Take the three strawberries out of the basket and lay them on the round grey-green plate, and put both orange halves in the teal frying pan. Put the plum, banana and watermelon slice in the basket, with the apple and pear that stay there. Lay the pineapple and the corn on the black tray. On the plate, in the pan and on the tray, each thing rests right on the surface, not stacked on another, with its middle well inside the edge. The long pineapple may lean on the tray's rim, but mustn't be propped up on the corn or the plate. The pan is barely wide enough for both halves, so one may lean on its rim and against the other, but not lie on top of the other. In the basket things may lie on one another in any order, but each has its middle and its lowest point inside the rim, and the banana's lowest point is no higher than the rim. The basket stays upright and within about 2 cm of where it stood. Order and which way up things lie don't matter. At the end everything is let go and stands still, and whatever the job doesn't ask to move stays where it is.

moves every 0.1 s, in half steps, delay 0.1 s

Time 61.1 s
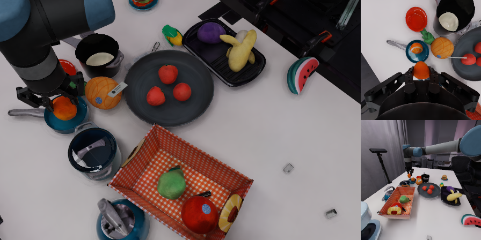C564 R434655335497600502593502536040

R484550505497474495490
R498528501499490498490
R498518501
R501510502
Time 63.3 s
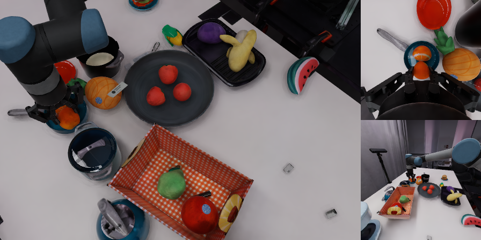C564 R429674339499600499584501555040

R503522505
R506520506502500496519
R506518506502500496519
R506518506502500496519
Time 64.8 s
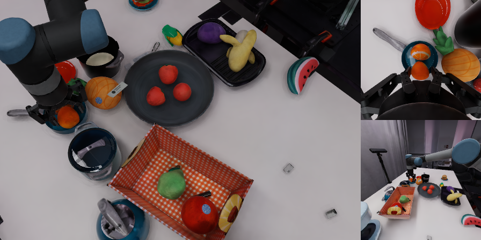C564 R430674339501600500583499555058

R540394532501474502527
R568406550501468502527
R600434572498464501526
R609450579498462501514
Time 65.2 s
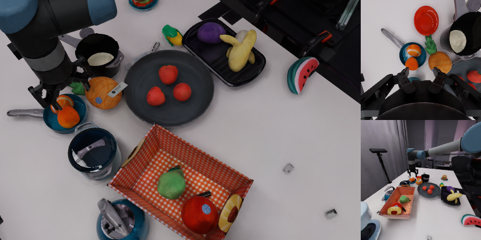C564 R439659346501600501573499568076

R618474585498464501500
R618482585499464503500
R620490589499464503500
R619490587499460503500
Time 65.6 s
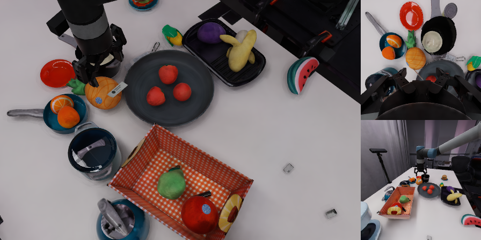C564 R461656361501600500556499583085

R619492587500460500500
R619494587500460500500
R620494589498462501500
R620494589499462503500
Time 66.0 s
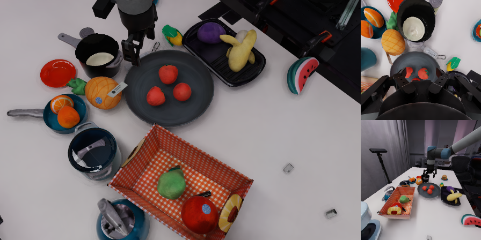C564 R483656377502600500534499594085

R619494587499464503500
R619494587501464502500
R619496587498468501500
R619496587498470501500
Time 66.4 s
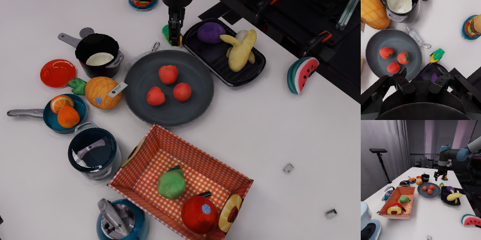C564 R505656393501600500511499599085

R602496576499478503500
R589496565501482502500
R559496544501490502500
R541498529500492500500
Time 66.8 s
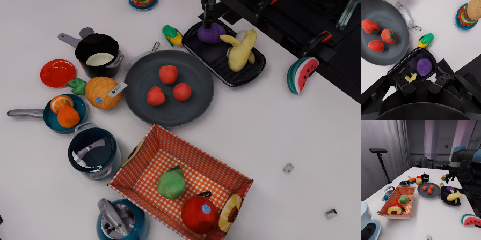C564 R523656407501600500497500600085

R517498513
R508498505
hold
hold
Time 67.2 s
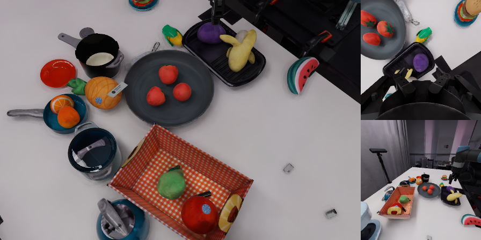C564 R526655409501600500495500600085

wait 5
R502516499498508501500
R504532500498514501500
R504562500498516501500
R504578500500514500500
R502578499500510500500
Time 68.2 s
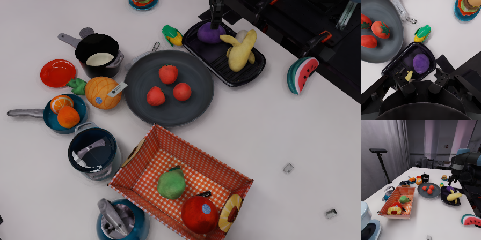C564 R527662409500600500502500600085

R500564500
R500546500
R501538502
R500522500
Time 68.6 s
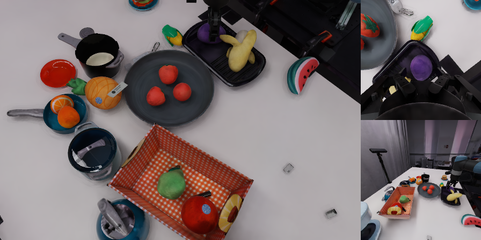C564 R527673409500600500505500600085

R500514500
R500502500500500500460
R500498500500500500460
R500496500500500500460
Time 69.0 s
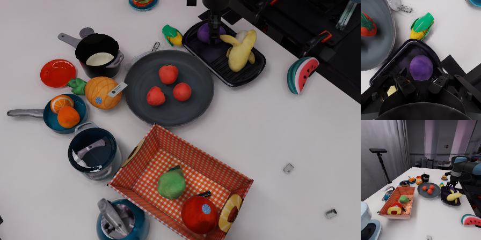C564 R527675409500600500505500600077

R500500500500500500460
R498500501500500500460
R498500501500500500460
R498500501500500500460
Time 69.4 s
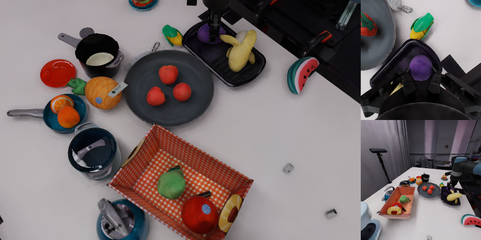C564 R527674409500600500505500600054

R498500501500500500460
hold
R496484505
R495468510
R490426522
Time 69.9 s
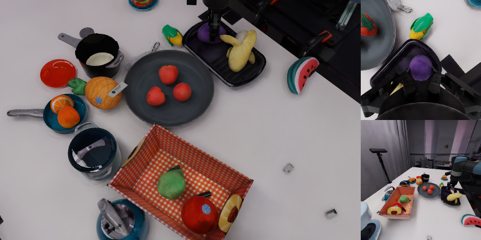C564 R527673409500600500505500600054

R488396531500498500490
R481376519501494502490
R478380502501492502490
R470406455500492500490
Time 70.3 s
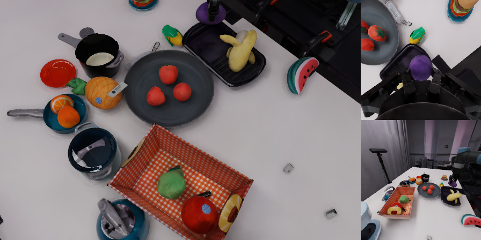C564 R525656413500600500503500600054

R467430422500492500490
R463464377500490500490
R464480360501488502490
R463494347500488500490
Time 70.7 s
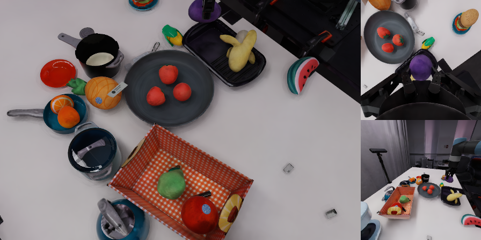C564 R519644398500600500498500600054

R464494349500490500490
R462494350500490500490
R464494349500490500490
R463496347500488500490
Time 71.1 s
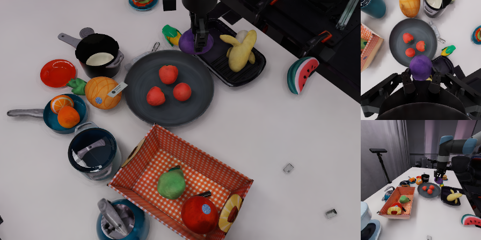C564 R512643371500600500491500600054

R464496349500490500490
R464496349500490500490
R464496349502490499490
R464496349502490499490
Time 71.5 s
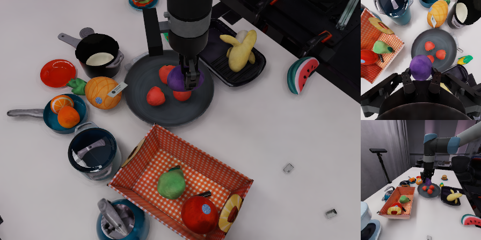C564 R505641343500600500484500599054

R464496349502492499490
R470504366
R473514383500496500490
R485524425
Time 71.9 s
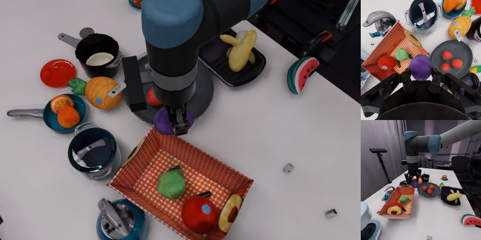C564 R499641317500600500480500598054

R491528454500496500490
R499520487
R500510493
hold
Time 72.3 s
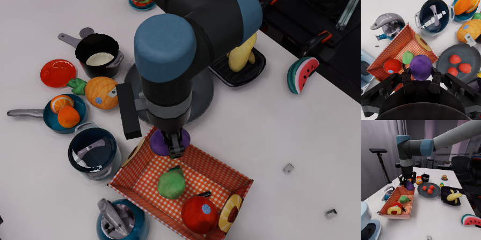C564 R497645310500600500478500598054

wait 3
R491510496
R482520494
R469544491
R463558490
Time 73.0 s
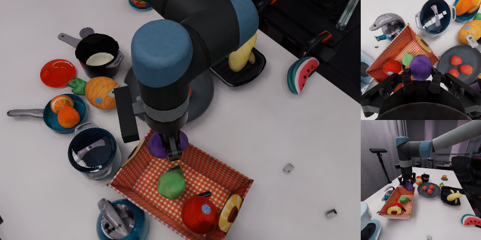C564 R495647309500600500478500598054

R473558493
R485546498
R497536502
R497536502
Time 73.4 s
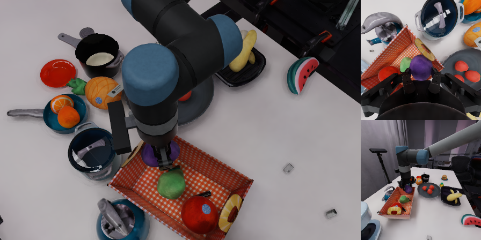C564 R491656307500600500478500598054

R499532503
R499530503
R500520504499500498522
R500510504499500498522
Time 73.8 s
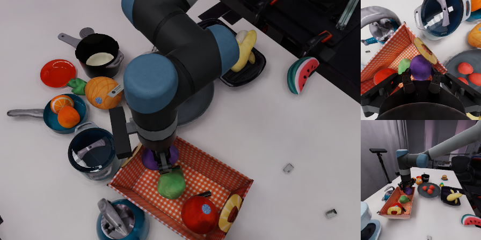C564 R491661307500600500478500598054

R500504504502500499522
R500502504502500499516
R499502503502500499505
hold
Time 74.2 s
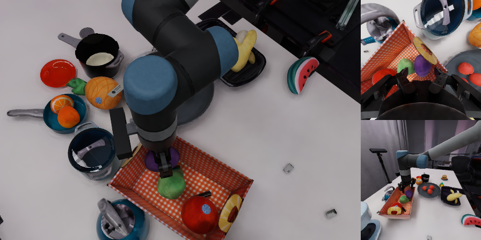C564 R491662307500600500478500598076

hold
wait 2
R500484500
R500470500
R508450505498494501500
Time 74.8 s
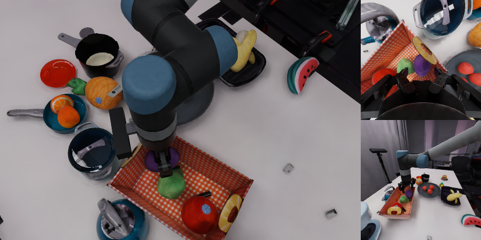C564 R491661308501600501478500598076

R513440511498490501500
R549444534498484501500
R578456555500480500500
R608476577500478500500
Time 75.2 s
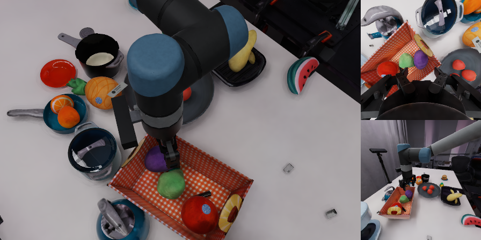C564 R496653311501600500471500596076

R614486580499478503500
R621500583499478503500
R620504582498476501500
R620506582500474500500
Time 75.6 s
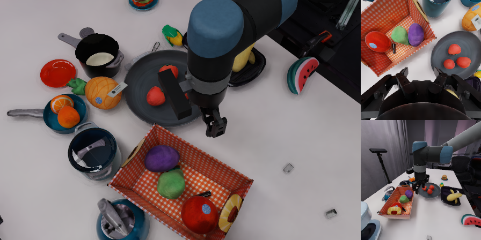C564 R517652326500600501458500591076

R620506582498472501500
R621506583498472501500
R621506583498472501500
R620508582500472500500
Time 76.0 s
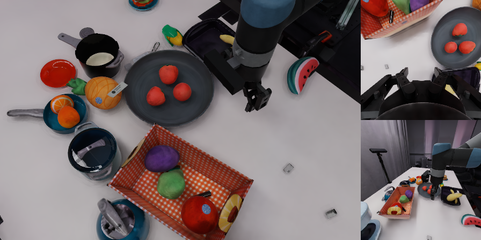C564 R539654342501600500443500582076

R622508578503478505500
R577504549502488503500
R534500521
hold
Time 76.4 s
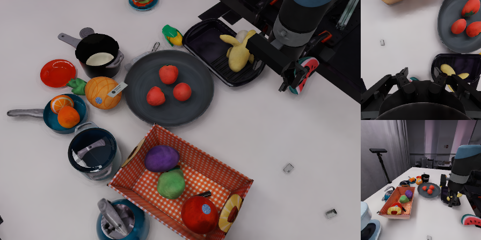C564 R557655354499600502435498576076

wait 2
R509498504500514500500
R518500510500526500500
R531502521498556501500
R537502527498578501500
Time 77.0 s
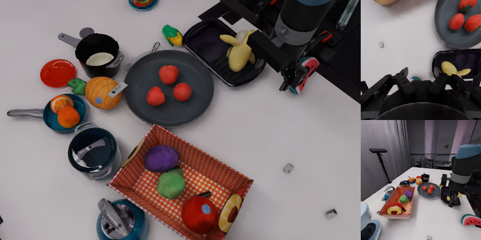C564 R559655355499600502443498582076

R540502527498594501500
R538502524500596500500
R535502523500594500500
R534502521498596501500
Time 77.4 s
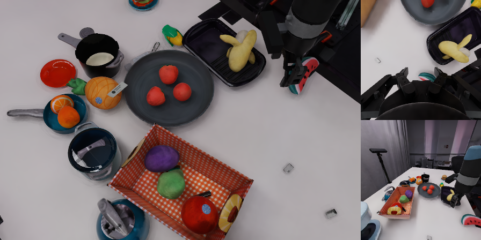C564 R565656359500600502496498600076

R531502521498594501500
R531502521498596501500
R530502519500594500500
R531502521498596501500
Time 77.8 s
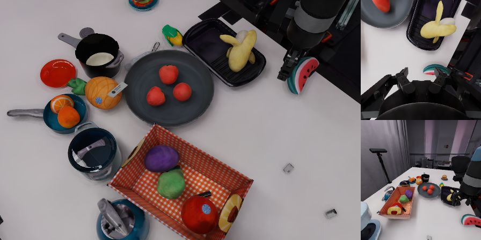C564 R571656363500600501554499584076

R530502519498596501500
R531502521498596501500
R530502519500594500500
R534504521500594500500
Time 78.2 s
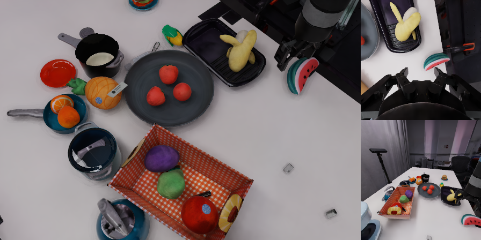C564 R576657367500600501592500538076

R535504523498596501500
R538504524498596501500
R538502524498592501500
R539502525498586501500
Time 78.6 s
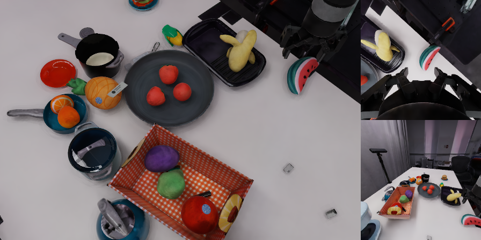C564 R582658371500600500598500479076

R532502522498564501500
R527502517499542498500
R514502508499518498500
R508500505500508500500
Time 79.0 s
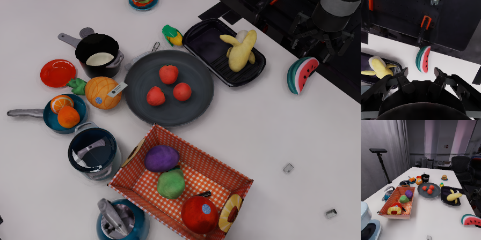C564 R587658375500600500583500445076

hold
hold
hold
hold
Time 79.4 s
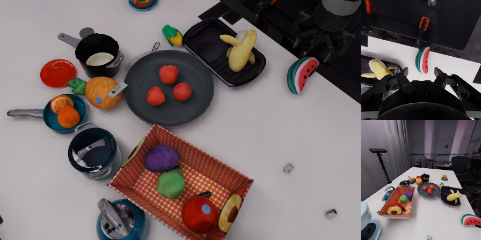C564 R588658375499600500582500443076

R503520501
R505538504
R506572506499502498500
R506588506501504497500
R505588504
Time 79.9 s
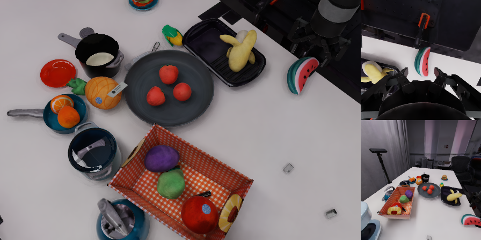C564 R588666376500600499582500442076

R504572502
R501550502
R501540502
R500522500
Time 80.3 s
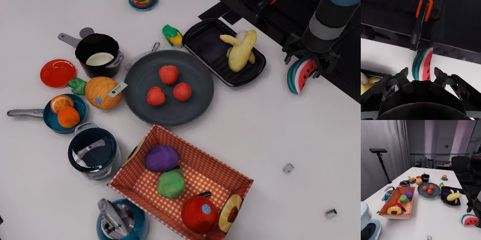C564 R589678376500600500581500441076

R501514502
R500502500500500500460
R500498500500500500460
R500496500500500500460
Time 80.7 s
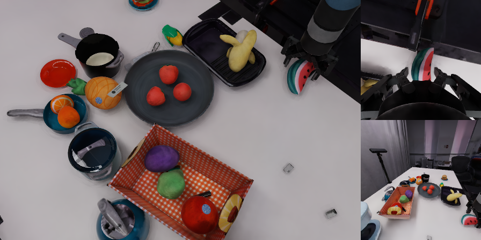C564 R589680376500600500581500441067

R500498500500500500460
R499500498500500500460
R499500498500500500460
R499500498500500500460
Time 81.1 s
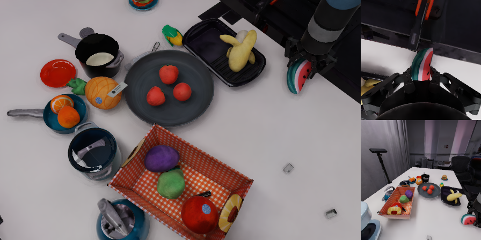C564 R589680376501600500581500441049

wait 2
R500484500
R500470500
R493446493497504502490
R486436485495508503490
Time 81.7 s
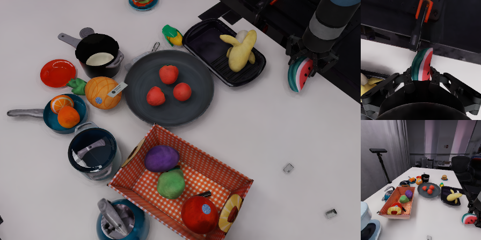C564 R589677376501600500581500441049

R457430453493516504490
R433436428492520502490
R410446403490522503490
R406456400490518503490
